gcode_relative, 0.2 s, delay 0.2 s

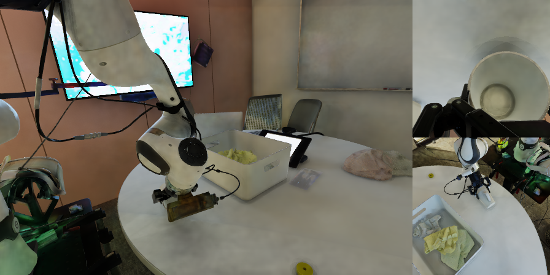R 443 57 56, 7 67 -74, -99 13 2, 82. Camera 225 -549 473, 50 81 -30, 84 -54 -6

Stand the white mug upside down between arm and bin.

G91 G1 X-0.2 Y0.4 Z-3.9 A-0.1 B0.1 C0.0 S41.1
